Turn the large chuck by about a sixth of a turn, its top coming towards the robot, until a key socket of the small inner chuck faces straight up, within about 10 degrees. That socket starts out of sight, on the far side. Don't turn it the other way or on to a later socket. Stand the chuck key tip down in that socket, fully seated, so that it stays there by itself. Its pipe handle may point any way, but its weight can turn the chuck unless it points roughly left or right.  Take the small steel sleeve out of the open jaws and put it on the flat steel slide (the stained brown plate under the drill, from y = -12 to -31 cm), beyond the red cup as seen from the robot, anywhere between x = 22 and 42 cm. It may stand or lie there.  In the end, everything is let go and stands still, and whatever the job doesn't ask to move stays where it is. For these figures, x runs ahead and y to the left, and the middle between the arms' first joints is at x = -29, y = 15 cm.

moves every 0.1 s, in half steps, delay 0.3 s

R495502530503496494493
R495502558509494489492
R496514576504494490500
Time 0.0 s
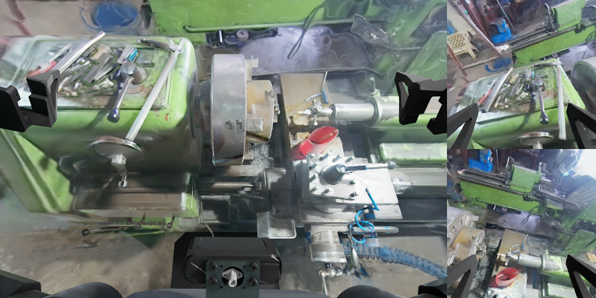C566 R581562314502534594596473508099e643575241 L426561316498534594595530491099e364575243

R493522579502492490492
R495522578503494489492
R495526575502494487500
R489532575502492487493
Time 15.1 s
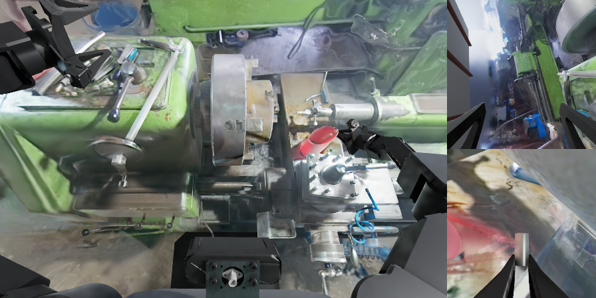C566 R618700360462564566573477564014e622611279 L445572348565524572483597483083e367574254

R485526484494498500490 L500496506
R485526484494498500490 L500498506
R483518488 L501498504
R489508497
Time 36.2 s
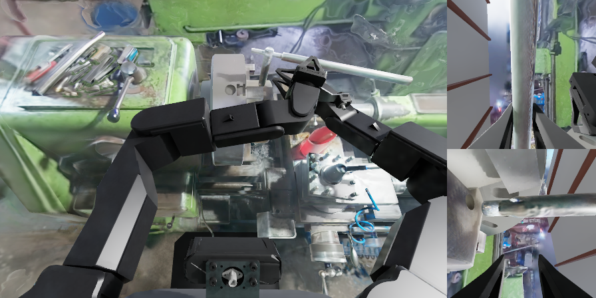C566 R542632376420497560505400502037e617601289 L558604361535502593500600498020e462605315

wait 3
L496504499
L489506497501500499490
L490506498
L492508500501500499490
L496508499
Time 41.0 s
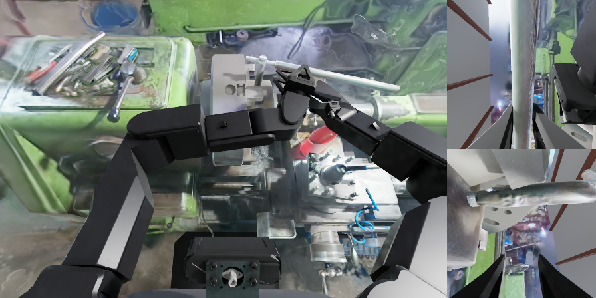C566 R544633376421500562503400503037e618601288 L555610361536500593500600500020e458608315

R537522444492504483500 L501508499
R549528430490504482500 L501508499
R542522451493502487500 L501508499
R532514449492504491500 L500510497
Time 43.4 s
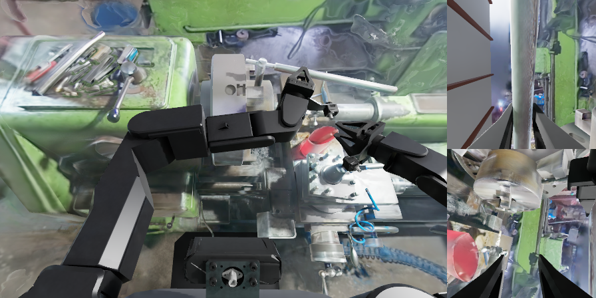C566 R581635329443543570482410540037e644577237 L555613361536499593500600501020e459607315

R509490477500502500500 L499514499
R507492482 L499510499
R500494486 L500506500
R499496490 L500506500
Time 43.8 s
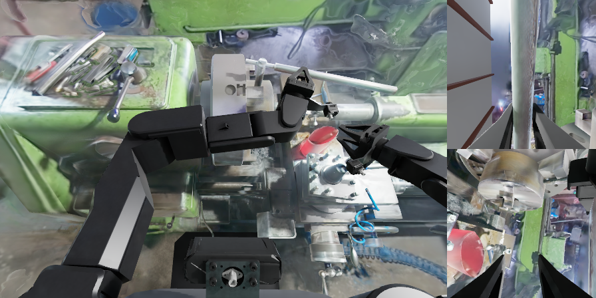C566 R582634326444545570482411542037e644576234 L555613361536499593501600501020e459608315

R500496492 L500506500
R502496490 L499506499
R502496490 L499506499
R501496493 L500506500
R501498496 L500506500
L500504500
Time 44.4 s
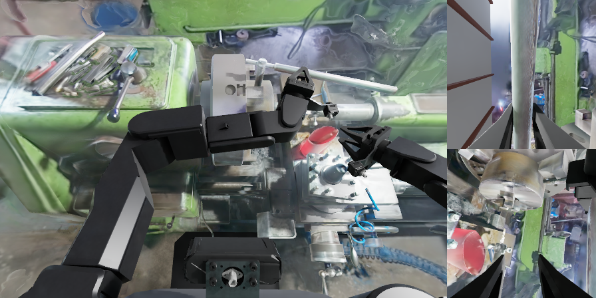C566 R583634325444545570482411542037e644575232 L555613361536499593501600501020e459608315

L499504499
L499504499
L500504500
L501504499
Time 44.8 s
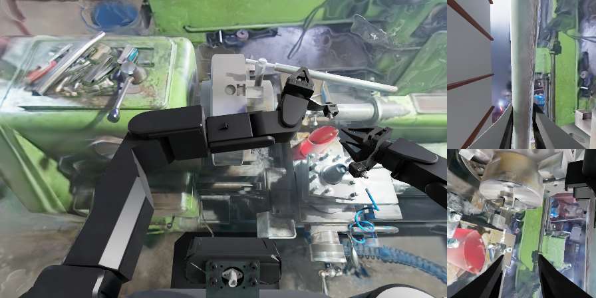C566 R583633324444545570482411542037e644575231 L555613361536499593501600501020e459608315

L500504500
L500504500500500500515
L500504500500500500515
L500502500501500501514
L497488503
L500490503
L501492501
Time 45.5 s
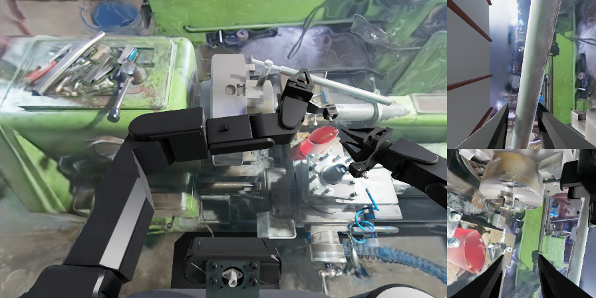C566 R583633324444545570482411542037e644575231 L555615360536500593501600499032e459609314

L501492501
L500492500500500500515
L500494500500500500515
L500498500500500500509
hold
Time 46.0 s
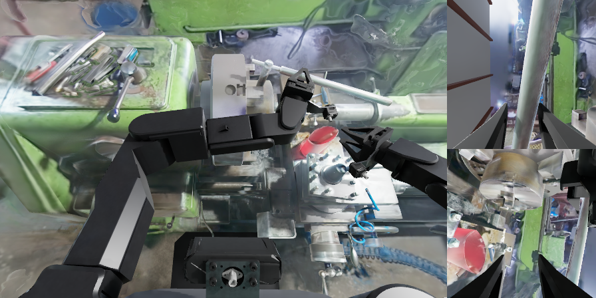C566 R583633324444545570482411542037e644575231 L555614360536500593501600500037e459609314

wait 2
L488500473
L478500446
L487500440499506499500
L481498440499512499500
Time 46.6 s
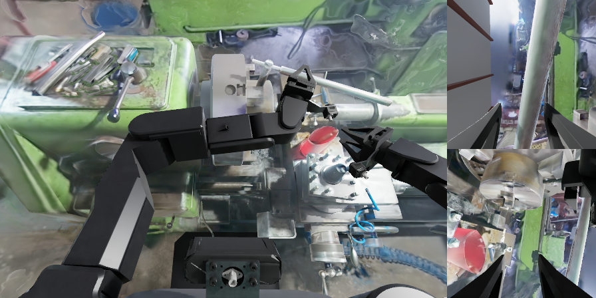C566 R583633324444545570482411542037e644575231 L554614360535499594500600501047e458609314

L470496437499514501500
L471498447499512501500
L477494447497514500500
L477490447497516500500
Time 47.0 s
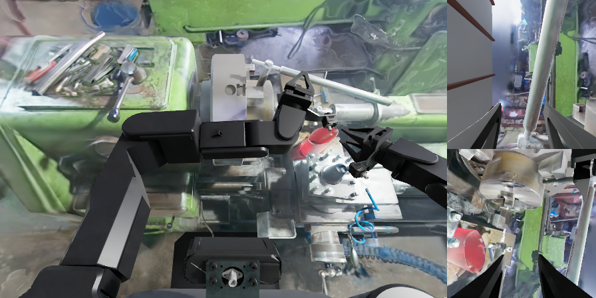C566 R583633324444545570482411542037e644575231 L551610351537498593501600502047e454609315

L471486450500516500500
L482490470500510500500
L488490473500508500500
L488492473499508501500
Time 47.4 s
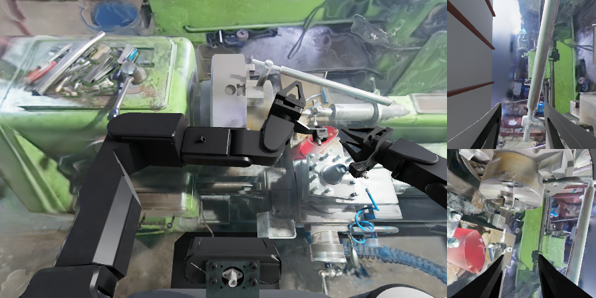C566 R583633324444545570482411542037e644575231 L545608342545498590501600501047e447608314

L483492474499508501500
L485490481500508500500
L489494483500508500500
L487496484
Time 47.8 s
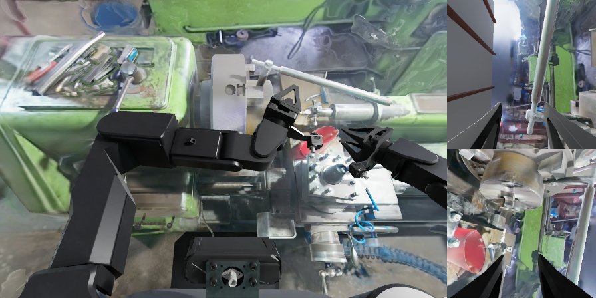C566 R583633324444545570482411542037e644575231 L543606338549498587501600501047e442607314

L489496483499504501500
L489494483497506500500
L489494486
L490498493
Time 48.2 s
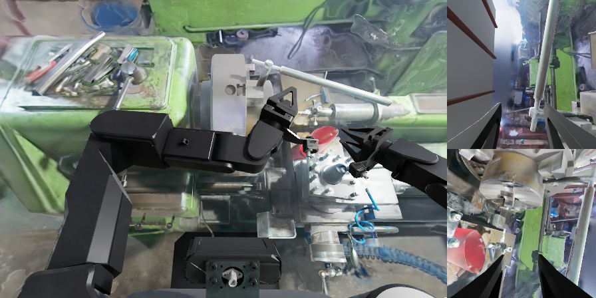C566 R583633324444545570482411542037e644575231 L541605335552498585501600501047e439606314

L497498494
L497500497
L497498497
L497500497
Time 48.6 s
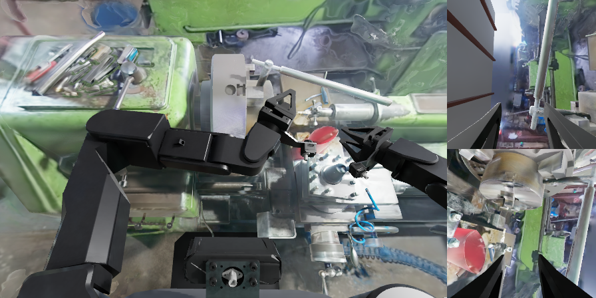C566 R583633324444545570482411542037e644575231 L540604333554499584501600501047e438605314

L497498497
L496498499
hold
hold
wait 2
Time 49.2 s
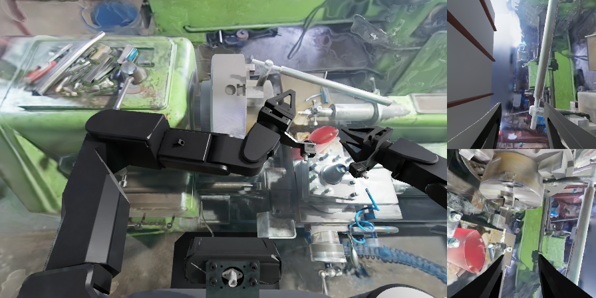C566 R583633324444545570482411542037e644575231 L540604333554499584501600500047e438605314

hold
hold
hold
hold
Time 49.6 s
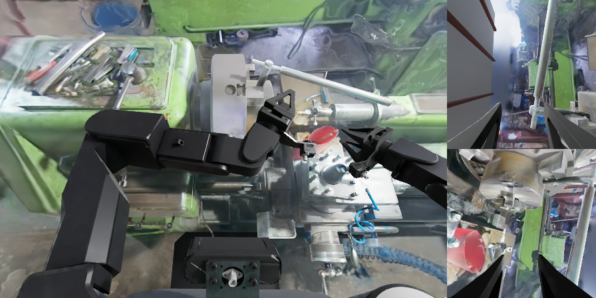C566 R583633324444545570482411542037e644575231 L540604333554499584501600500047e437605314

hold
hold
hold
hold
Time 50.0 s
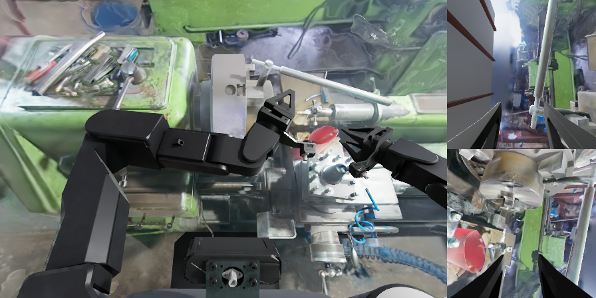C566 R583633324444545570482411542037e644575231 L540604333554499584501600500047e437605314

hold
hold
hold
hold
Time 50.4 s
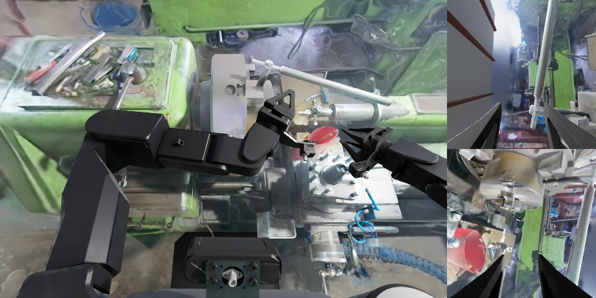C566 R583633324444545570482411542037e644575231 L540604333554499584501600500047e437605314

done
